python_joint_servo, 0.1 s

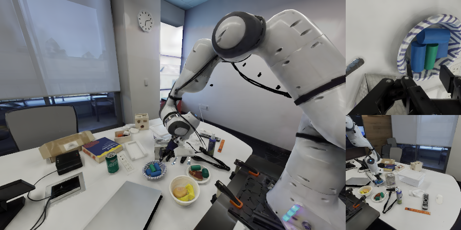R joints 12 42 1 -118 120 168 -92, 548 106 96, 37 29 -89, 18 91 37, 44. Camera 85 490 611, 68 -65 -34, -68 -73 4
arm.servo_j([0.208, 0.730, 0.020, -2.067, 2.095, 2.934, -1.601])
arm.gripper.move(0.044)

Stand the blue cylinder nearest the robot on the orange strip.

arm.servo_j([0.251, 0.785, -0.024, -2.009, 2.194, 2.910, -1.677])
